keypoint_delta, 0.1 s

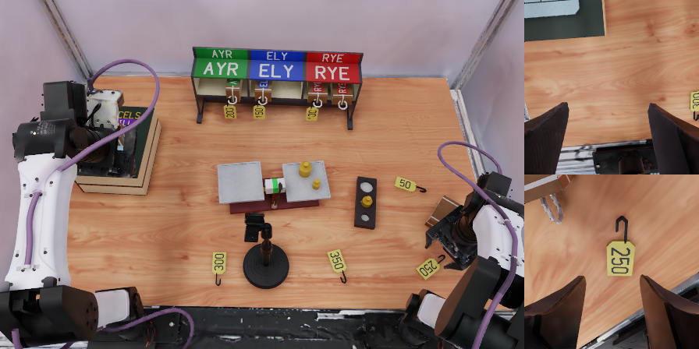R 406 904 318, 11 99 11, 57 3 -82, 53. L -305 718 437, 6 86 50, 99 1 -13, 74. Camera 965, 0 86 50, 100 0 0

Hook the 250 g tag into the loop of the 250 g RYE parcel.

R496508494495504481490499488 L500500500496500500505500499
